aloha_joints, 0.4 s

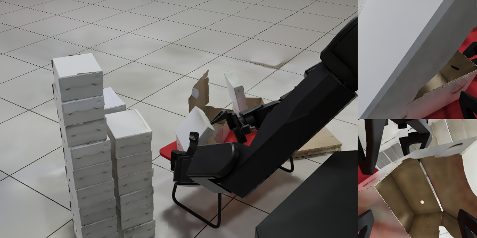R joints -39 18 81 -61 19 -8 -11, 485 39 89, 51 81 -30, 50 0 87, 88. L joints 32 -25 -51 45 18 -38 24, 489 122 51, 47 -83 -29, -87 -49 0, 98. Camera -272 1057 871, 58 -65 -49, -75 -66 -1
[0.550, -0.434, -0.895, 0.779, 0.321, -0.668, 0.427, 0.98, -0.680, 0.311, 1.422, -1.063, 0.328, -0.143, -0.187, 0.88]

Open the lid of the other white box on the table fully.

[0.313, -0.570, -0.783, 1.152, 0.425, -0.469, 0.258, 0.93, -0.736, 0.340, 1.418, -0.984, 0.194, 0.024, -0.432, 0.74]
